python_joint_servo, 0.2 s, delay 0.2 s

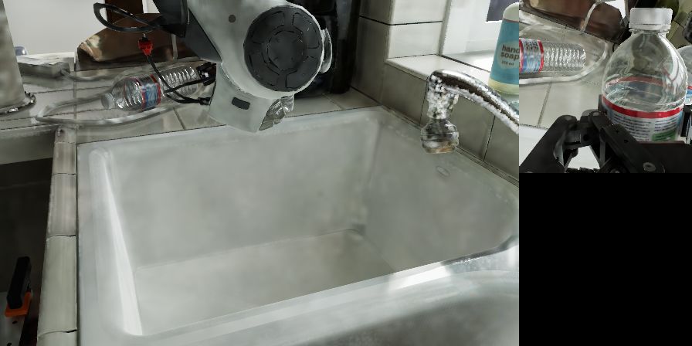R joints 12 -6 13 -146 106 120 16, 412 386 134, 10 96 -25, 93 -1 36, 60. Camera 251 -317 309, 23 86 -46, 96 -26 0
arm.servo_j([0.205, -0.103, 0.222, -2.544, 1.853, 2.101, 0.282])
arm.gripper.move(0.060)

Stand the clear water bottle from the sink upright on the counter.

arm.servo_j([0.374, -0.050, 0.381, -2.511, 2.561, 2.193, 0.312])
arm.gripper.move(0.020)
